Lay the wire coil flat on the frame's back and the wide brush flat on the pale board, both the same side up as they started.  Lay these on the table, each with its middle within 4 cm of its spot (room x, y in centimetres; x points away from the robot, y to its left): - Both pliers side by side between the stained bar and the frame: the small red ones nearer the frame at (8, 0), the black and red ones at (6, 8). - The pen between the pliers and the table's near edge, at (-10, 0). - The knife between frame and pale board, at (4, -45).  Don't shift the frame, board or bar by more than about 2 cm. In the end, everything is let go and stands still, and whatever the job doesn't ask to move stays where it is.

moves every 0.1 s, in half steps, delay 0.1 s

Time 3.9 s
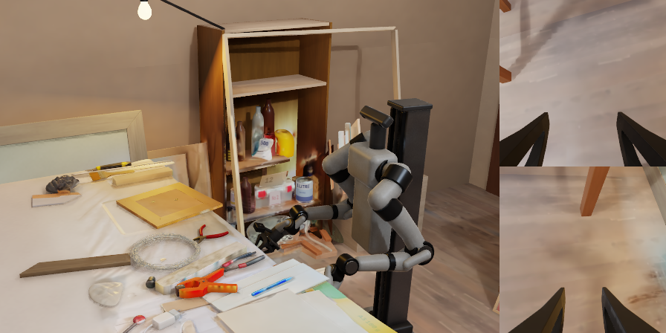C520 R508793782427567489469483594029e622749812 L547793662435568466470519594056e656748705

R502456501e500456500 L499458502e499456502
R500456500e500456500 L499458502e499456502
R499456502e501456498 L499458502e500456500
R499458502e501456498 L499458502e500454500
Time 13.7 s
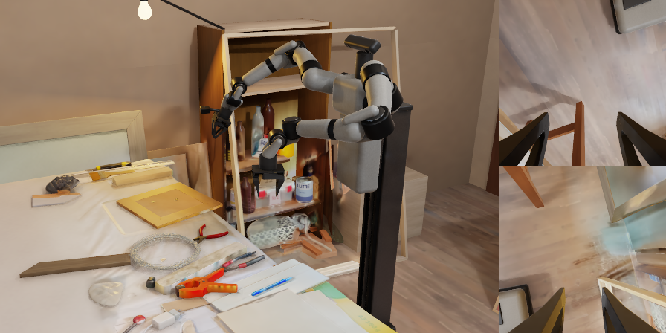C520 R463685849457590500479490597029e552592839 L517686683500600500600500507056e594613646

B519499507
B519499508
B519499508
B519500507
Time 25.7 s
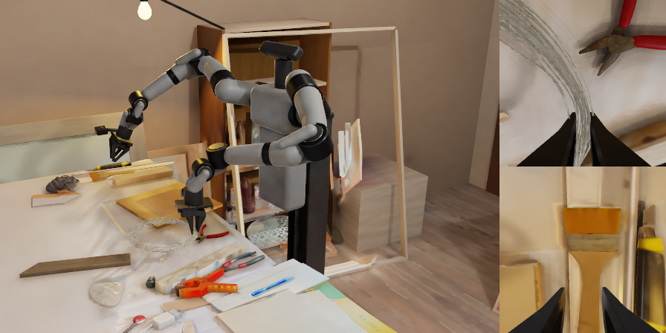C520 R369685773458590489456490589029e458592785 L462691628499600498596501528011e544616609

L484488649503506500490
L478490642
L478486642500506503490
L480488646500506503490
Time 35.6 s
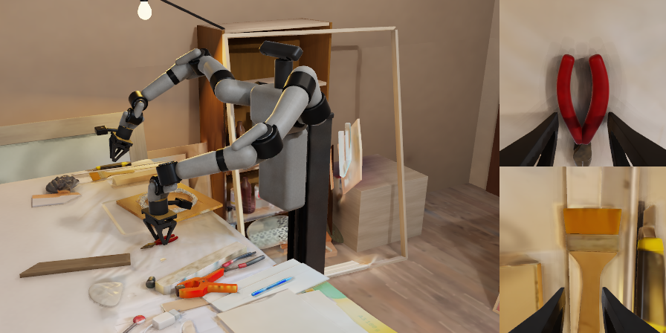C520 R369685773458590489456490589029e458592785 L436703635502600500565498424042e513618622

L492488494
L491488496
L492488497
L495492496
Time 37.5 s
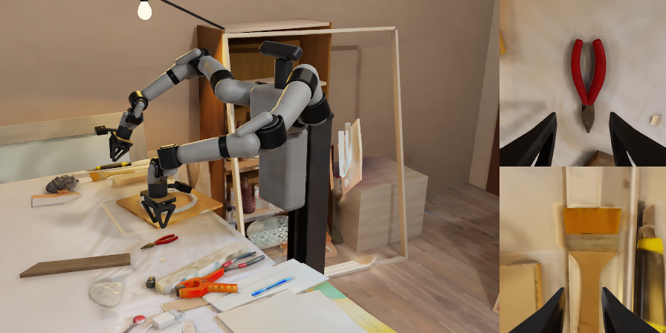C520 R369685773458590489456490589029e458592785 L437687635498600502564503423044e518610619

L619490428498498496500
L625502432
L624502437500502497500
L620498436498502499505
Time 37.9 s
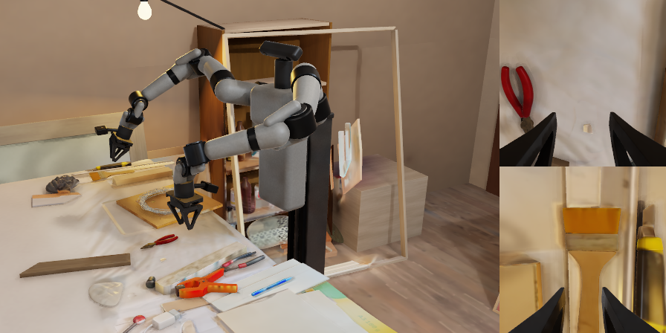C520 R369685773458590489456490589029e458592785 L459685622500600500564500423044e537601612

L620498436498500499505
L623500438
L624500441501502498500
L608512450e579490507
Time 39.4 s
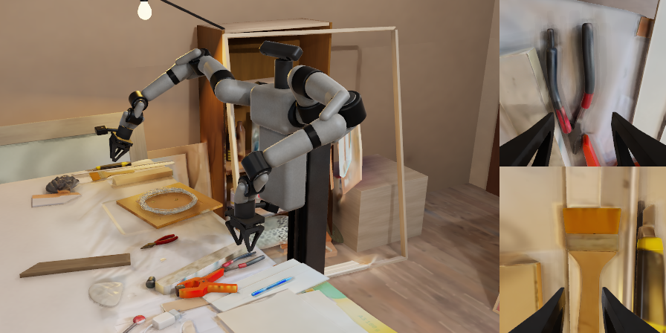C520 R369685773458590489456490589029e458592785 L499690601500600499562499422047e567594613

hold
hold
hold
hold
L508514499500500500488
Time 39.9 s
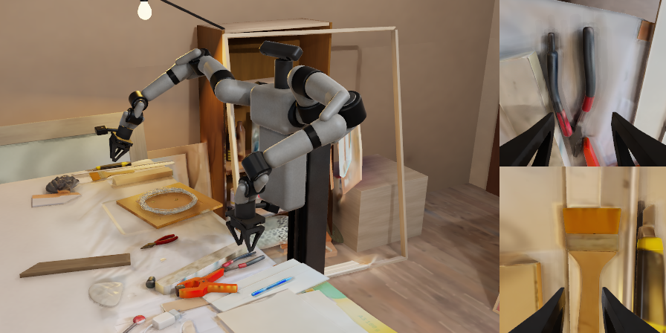C520 R369685773458590489456490589029e458592785 L499690601500600500562500422047e567594613

L516530499500502500488
L517542497498502499487
L512544501500502500495
L503534500
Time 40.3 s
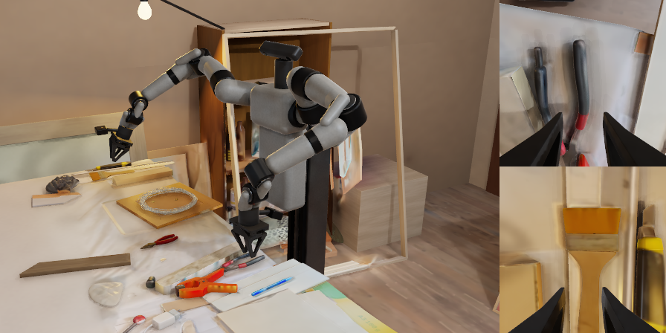C520 R369685773458590489456490589029e458592785 L503697601501600499561499421030e567597612

L501526498
L497518498
L496514495
L496512495
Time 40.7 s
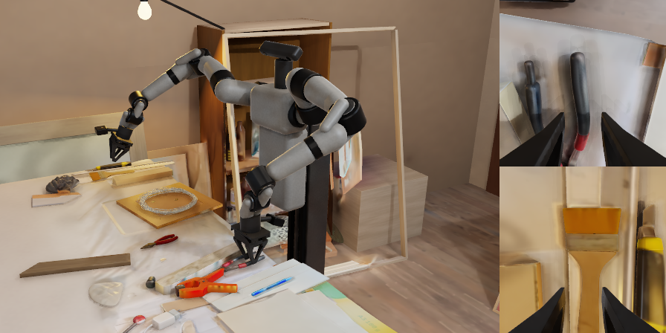C520 R369685773458590489456490589029e458592785 L503701602501600500561500421030e566599612

L497508493
L496504495497498500470
L496500495497498500470
L498500496498500499484
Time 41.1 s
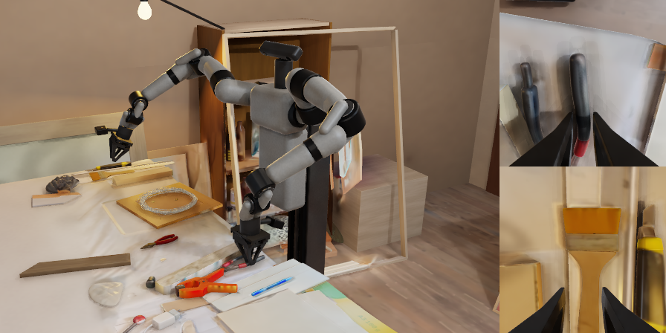C520 R369685773458590489456490589029e458592785 L503703601500600500561500421014e566600611

L500500497500500500490
L498500496500500500490
L498500496498500499490
L500500497
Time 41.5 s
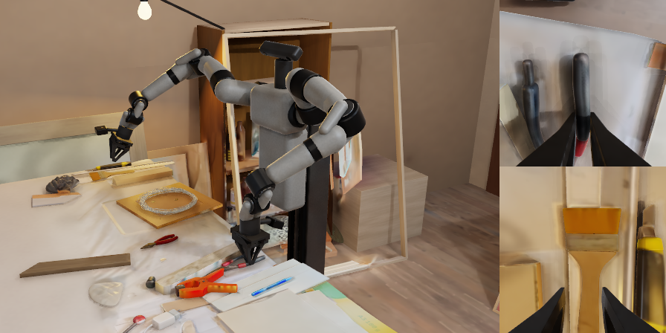C520 R369685773458590489456490589029e458592785 L503703601500600500561500421011e566600611

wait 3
L510496507
L518492516
L534470532
L544448534
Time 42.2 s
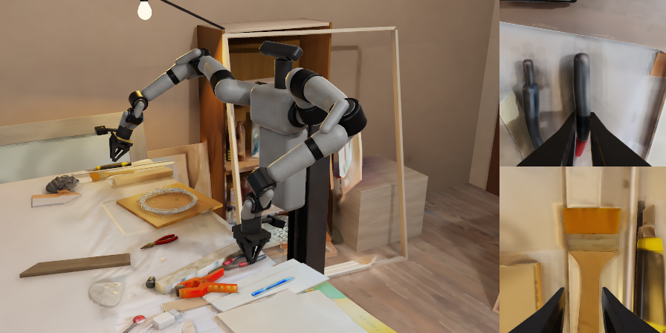C520 R369685773458590489456490589029e458592785 L505702604500600501561500421011e568598612

L510408520
L470382503
L413416508495500504490
L375466523
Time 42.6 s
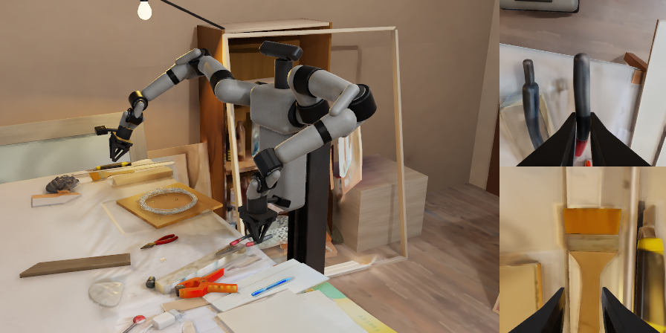C520 R369685773458590489456490589029e458592785 L506688609502600501562500422011e572591615

L358500536
L358502535
L358500532
L361500535
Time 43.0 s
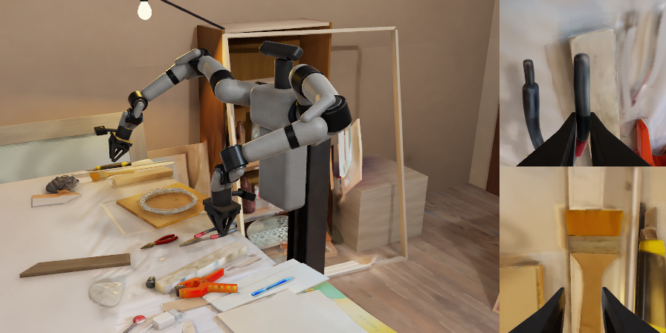C520 R369685772458590489456490589029e458592785 L480687614501600500562499422011e554598611

L367508537
L370514536e393562514
L418538527e430560511
L464558519
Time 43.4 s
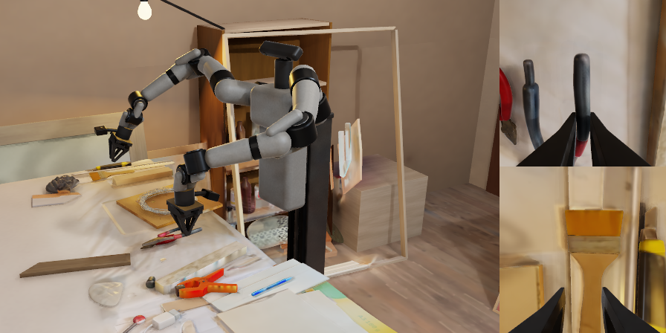C520 R369685772458590489456490589029e458592785 L452690621499600500562501422011e534609612

L498556503
L501542496
L498522499
L494510501
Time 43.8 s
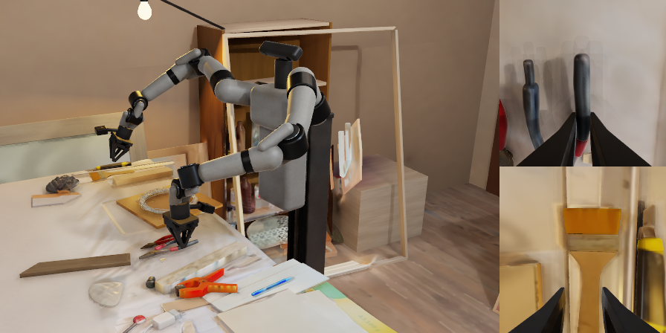C520 R369685773458590489456490589029e458592785 L453700621502600499562498421011e530616613

L493504500
L494504498
L494500498500498503514
L494496498500498503514
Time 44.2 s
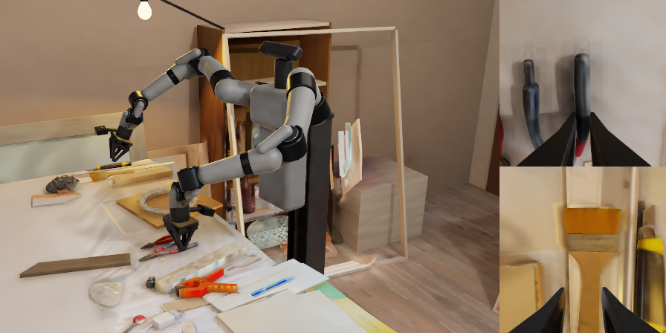C520 R369685773458590489456490589029e458592785 L453702621502600499561498421012e529617613

L494494498500498503512
L497494498
L495494496
L496496499
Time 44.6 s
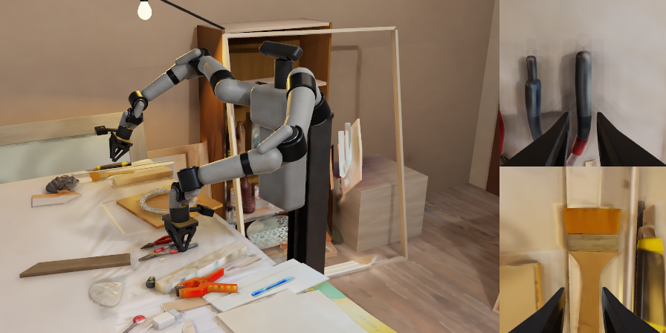C520 R369685773458590489456490589029e458592785 L452702621501600500562499421023e529617613

hold
hold
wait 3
L500484500
L500470500
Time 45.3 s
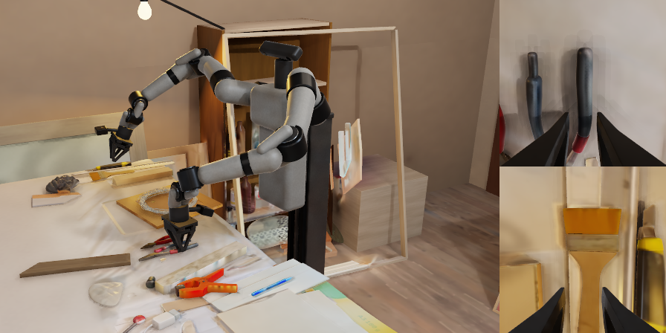C520 R369685773458590489456490589029e458592785 L452702621501600500562499421023e529617613

L501438498
L500410493
L538416461496500499505
L577436435497502498505
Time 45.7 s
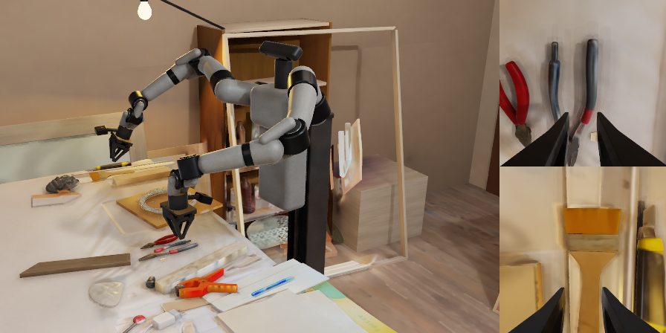C520 R369685773458590489456490589029e458592785 L452690622499600501562502422024e532611612

L605468408498498496509
L615490405500496497507
L617498409498498499509
L617498409498498499506
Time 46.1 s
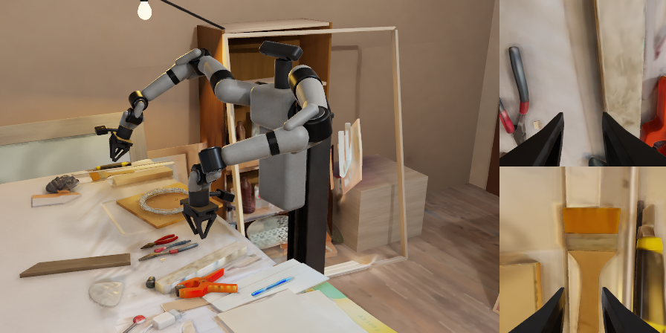C520 R369685773458590489456490589029e458592785 L473684603500600500562500422034e548602609

L617500409500498497508
L615498413501498498506
L616500414501498498509
L619502413501498496507
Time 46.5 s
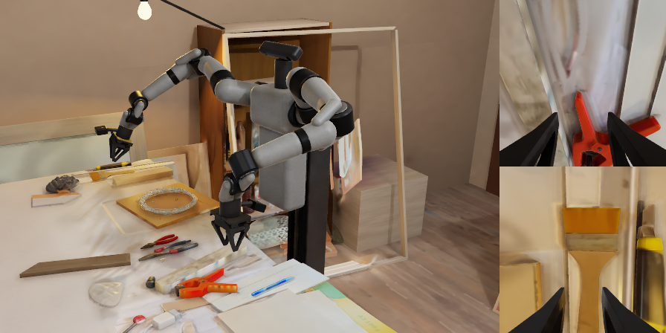C520 R369685773458590489456490589029e458592785 L492684588499600499562500422042e560599610

L610508422501498496507
L602514430
L581522450
L559524469
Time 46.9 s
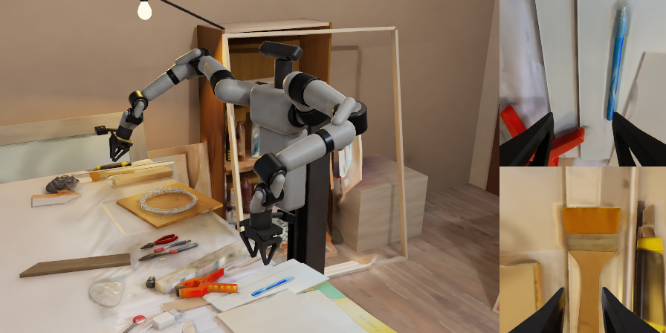C520 R369685773458590489456490589029e458592785 L511685572499600499563499422049e569600610

L529514487
L512504497
L504498498
L505496496
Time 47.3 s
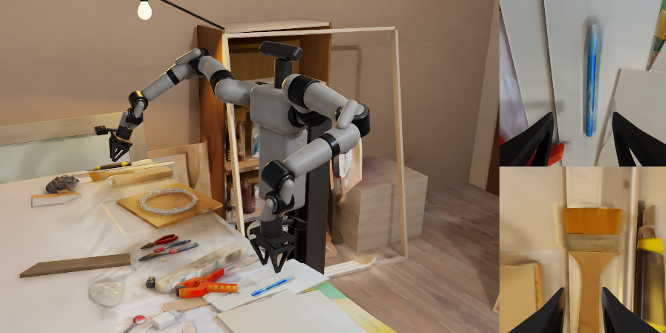C520 R369685773458590489456490589029e458592785 L516688570500600500563499422049e570601610

L505496496
L505496496
L504496498
L503496500
hold
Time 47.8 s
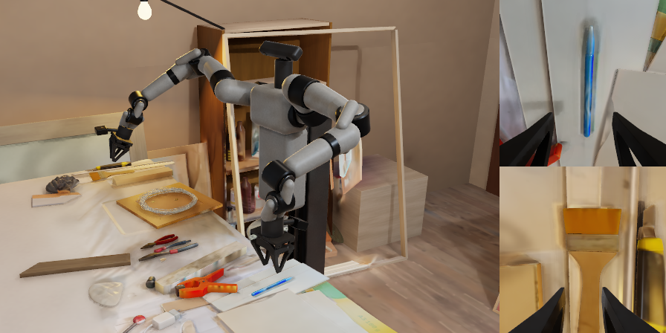C520 R369685773458590489456490589029e458592785 L517688570501600500563499422049e570601610

hold
L504516498500502500486
L508532496500502500486
L508546499500502500487
L507548500
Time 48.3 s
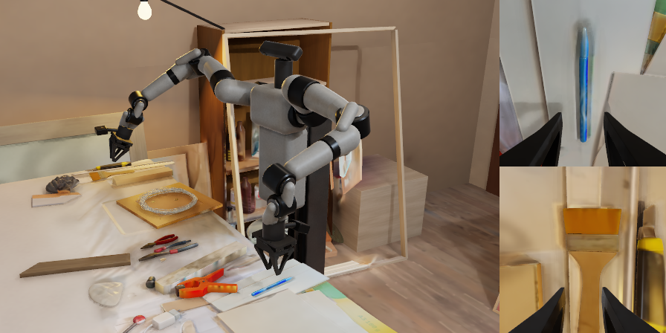C520 R369685773458590489456490589029e458592785 L518691569501600499562499422034e570602610

L503538500
L497528500
L496520499
L494516498
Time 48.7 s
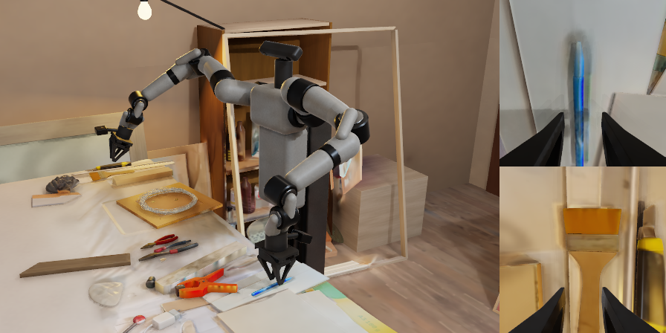C520 R369685773458590489456490589029e458592785 L519698569502600500562499422031e570606609

L496512499
L496510499
L496504499500500500469
L496502499500500500470
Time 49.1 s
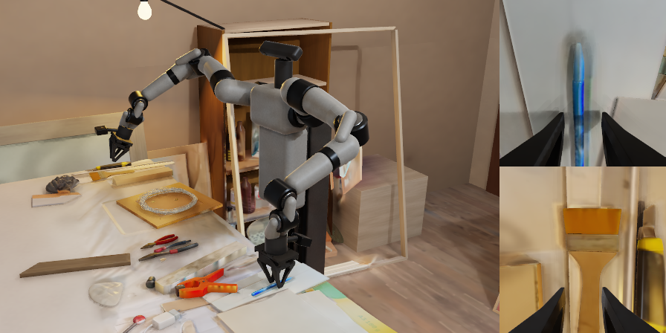C520 R369685773458590489456490589029e458592785 L519700568502600500562499422024e569607609

L496502499499502502484
L498500499499502502494
L499500502500500500494
L498502503500500500494
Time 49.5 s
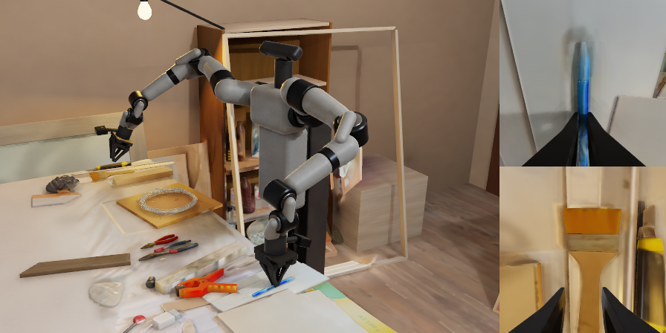C520 R369685773458590489456490589029e458592785 L519700568501600500562499421007e569607609

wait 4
L499486502
L497472500
L497442500
L502414497
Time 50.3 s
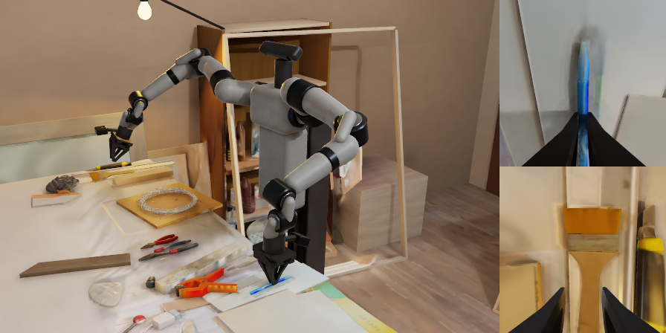C520 R369685773458590489456490589029e458592785 L518698570500600502562501422007e570606609

L480420535496490499494
L459444577497478498494
L444472605498476499494
L439482604497474500494
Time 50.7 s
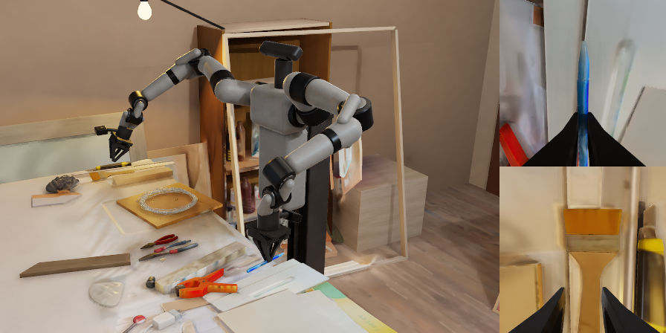C520 R369685773458590489456490589029e458592785 L513688581501600502570501429007e572597612

L437486608496474502494
L443490607496474499494
L440492610496474499494
L440492610498474499494
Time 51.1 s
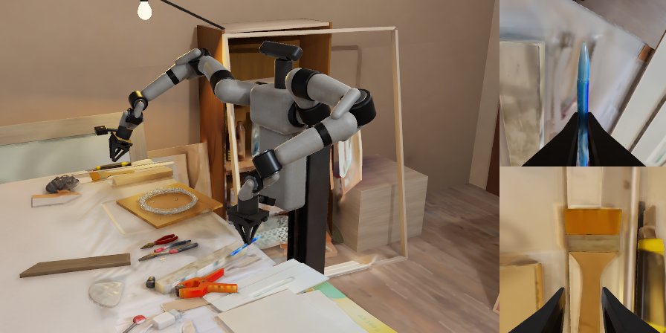C520 R369685773458590489456490589029e458592785 L500687604500600501583500445007e573594614

L437494615500474500494
L437496618498476499494
L439496621498476499494
L436494622500476500494e435546480
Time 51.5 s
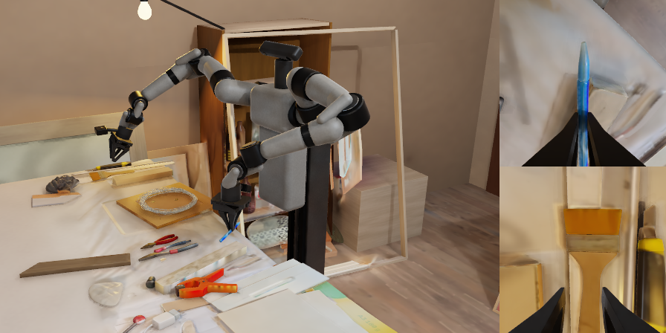C520 R369685773458590489456490589029e458592785 L488688627500600500593500464007e567597612

L441508613500478500494e421556483
L449526609502480501494
L471544568500492500494
L488554531
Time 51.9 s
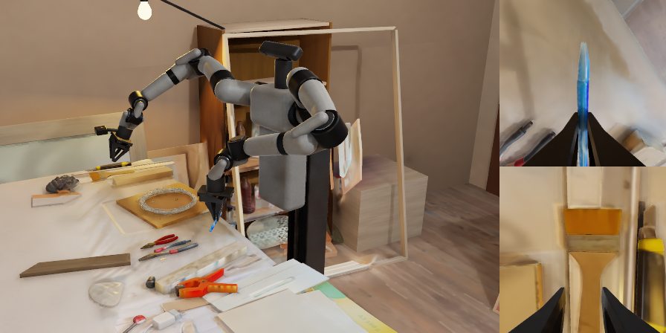C520 R369685773458590489456490589029e458592785 L476691648499600500598501480007e554608610

L498550499
L500540493
L494522498
L492516497
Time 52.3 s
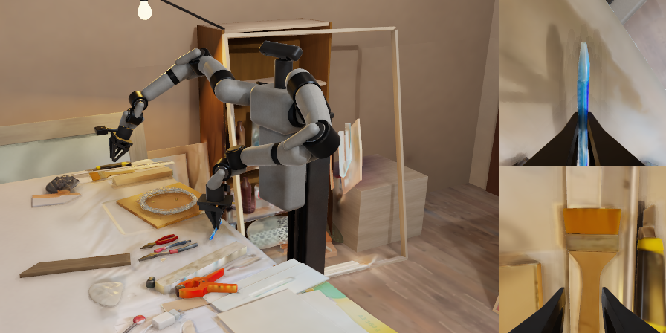C520 R369685773458590489456490589029e458592785 L477699650501600500598499480007e549614610

L495514496e489494502
L496510495e490492503
L496502495499500502514
L493496493499500502514
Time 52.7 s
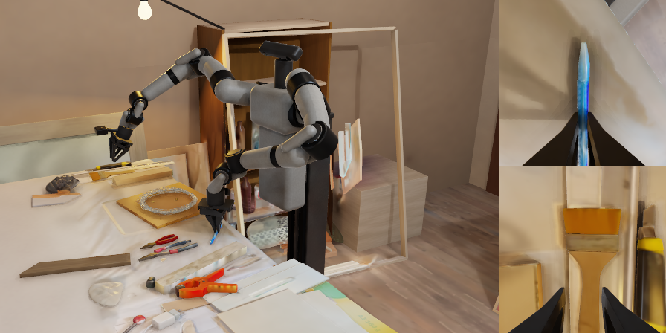C520 R369685773458590489456490589029e458592785 L477703651501600501598499480008e548615610

L493496493499500502512
L495498494
L495498494
L495496496
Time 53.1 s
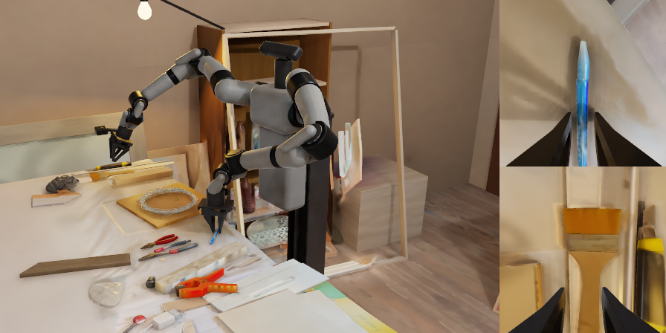C520 R369685773458590489456490589029e458592785 L477703650501600500598499480019e548614610

L497496498
hold
hold
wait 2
R488508499498500499518 L498486499
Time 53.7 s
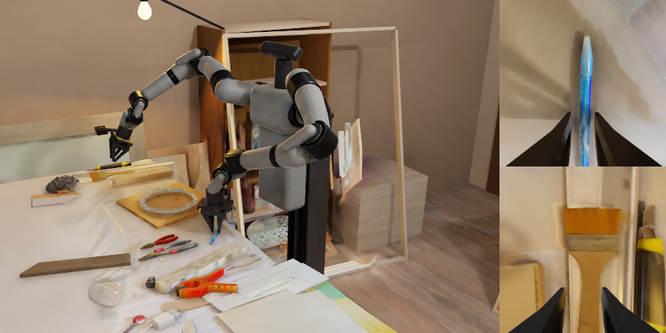C520 R369685773458590489456490589029e458593785 L476703650501600500598499480019e548614610

R475518497500500497518 L500472500
R462536495500500497540 L501444498
R463556490498498496535 L503422500
R471558489496498495526 L521426451
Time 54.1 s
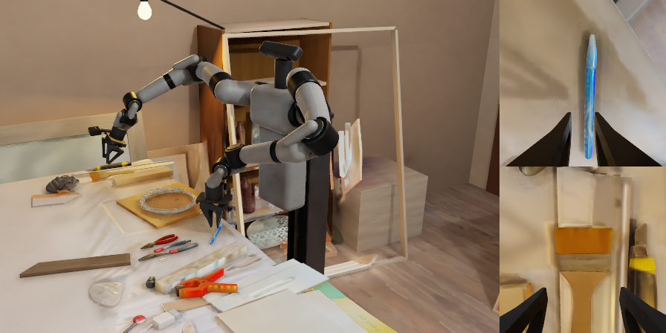C520 R362687772457589490456489589067e455600785 L475696650499600501598501480019e550610610

R481550489496500495509 L543442410
R487534491 L556466375495496496500e587426516
R491524491 L556478370e575436522
R497514493 L548482379
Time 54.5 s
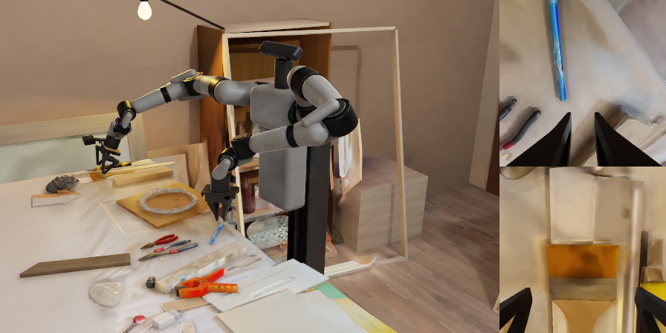C520 R357695771458590489455490589083e452613784 L482686634500600500597500477019e562598611

R500506497 L546484392
L531486423
L524490446
L514494478
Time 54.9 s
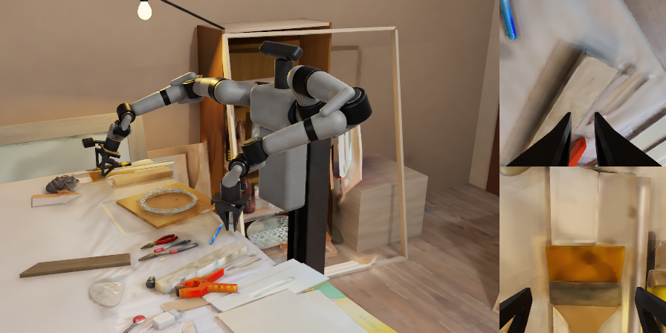C520 R357697771458590488455491589083e452615784 L490684615501600499598499479019e570592614

L503496492
hold
hold
hold
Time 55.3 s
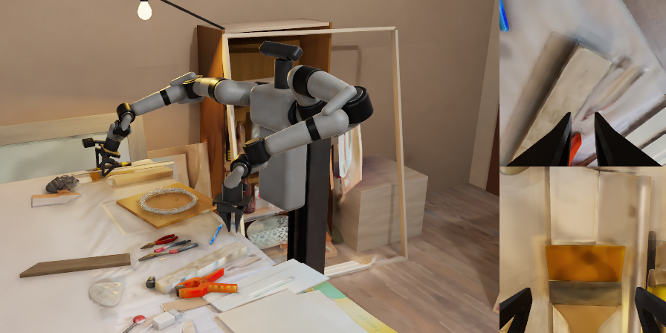C520 R357697771459590488455491589083e452616784 L491683613501600499598499479019e571592615

R501502498
R500508500
R500514500
R500514500
R501514498
R501512498
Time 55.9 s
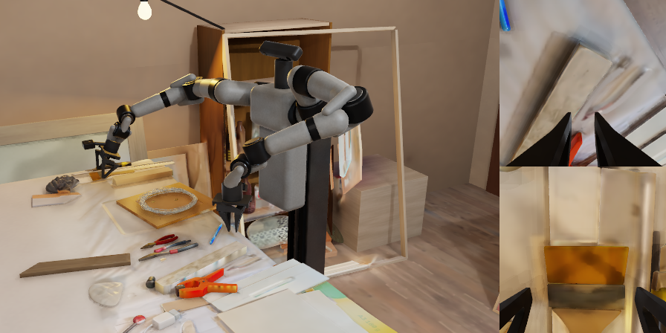C520 R357699771459590488455491589083e452617783 L491683613501600499598499479019e571592615

R501514498
R500516500
R500516500
R501516498
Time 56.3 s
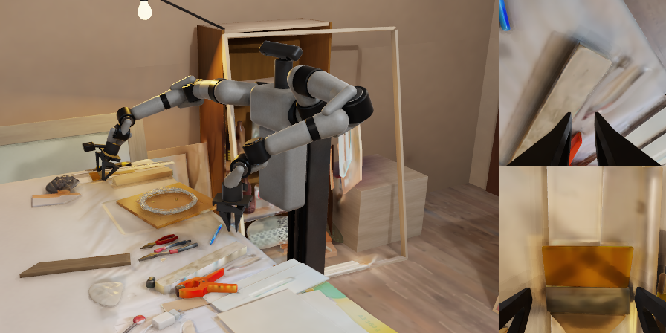C520 R357701771459590489455491589083e452619783 L491683613501600499598499479019e571592615

R504518498
R507522497
R500500500500500500500
R500500500
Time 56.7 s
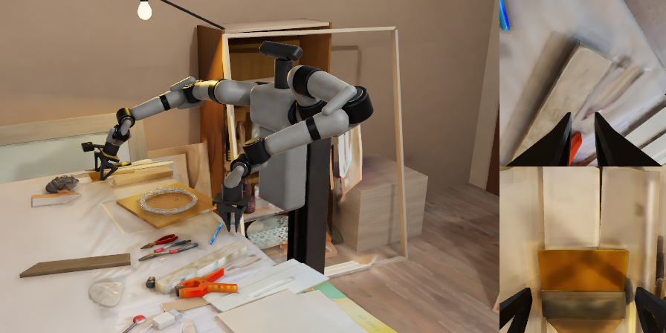C520 R356701771457590489456490589083e451620783 L491683613501600499598499479019e571592615

hold
R503504500
R503506500
R503508500
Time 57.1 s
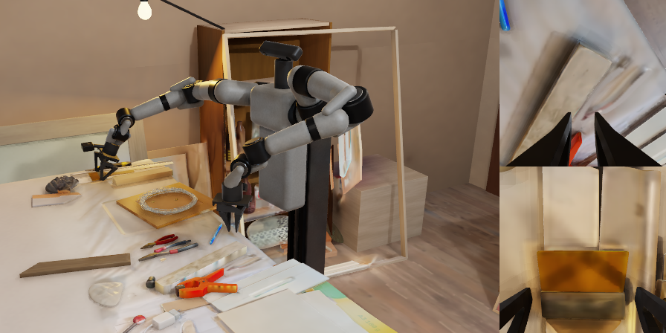C520 R355701771457590489456490589083e451620783 L491683613501600499598499479019e571592615

R503506500500500500460
R504506498500500500460
R504506498500500500460
R504506501500500500460
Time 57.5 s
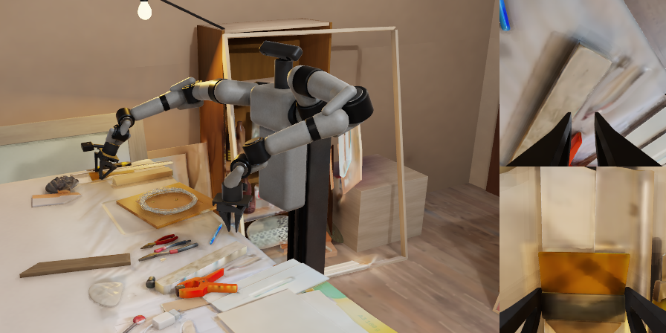C520 R355701771457590489456490589065e451620783 L491683613501600499598499479019e571592615

R504506501498500499460
R506506502501500498460
R504506501
R504506501
R506504499
R504504501
R504504501
R504504501
R504504501
R503504500
R503490500
R503476500
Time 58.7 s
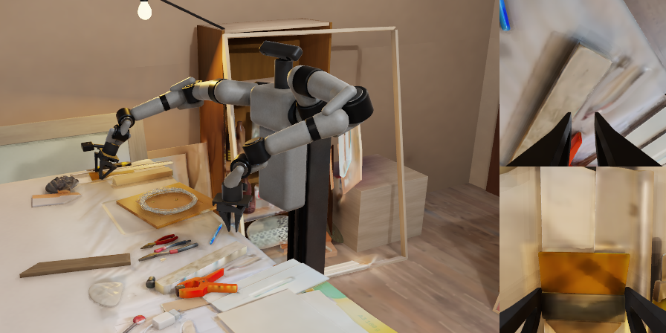C520 R355701771457589489456490589065e451619783 L491683613501600499598499479019e571592615

R504440501
R498408499
R524406495499496504490
R552418483498492506490
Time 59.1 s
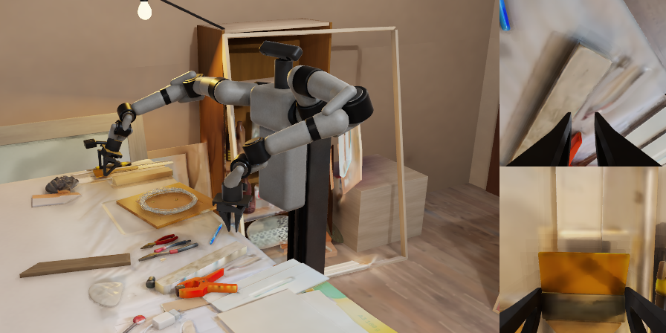C520 R360695770461591486455494589065e453611784 L491683613501600499598499479019e571592615

R580448481499490502490
R586464483499490502490
R575468475496488505490
R560466474497488508490
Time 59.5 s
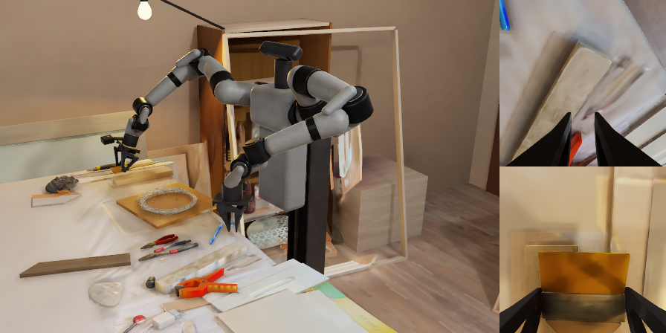C520 R380692765466592481448499586065e459591785 L491683613501600499598499479019e571592615

R532486483500494507490
R507508490501498506490
R489512492500498507490
R490514497
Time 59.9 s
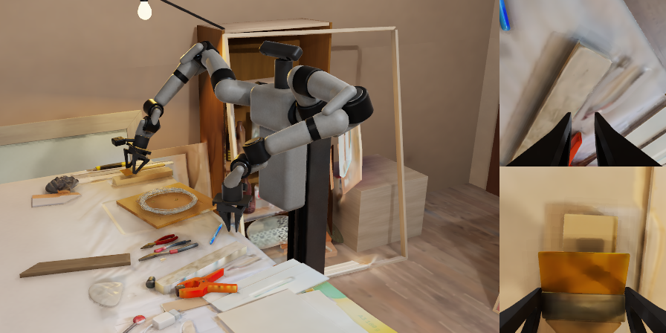C520 R389694762466592478445500584065e462585785 L491683613501600499598499479019e571592615

R483504503501500506490
R479494502501500508490
R483494500501500506490
R486496499
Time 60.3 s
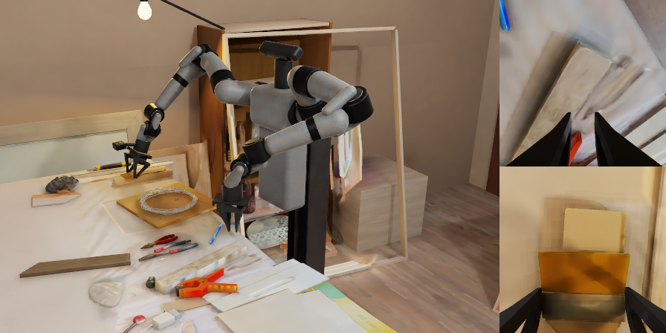C520 R389697762465591478445499584065e461588785 L491683613501600499598499479019e571592615

R488494499500498503514
R491494499500498503514
R491494499500500503513
R486486499
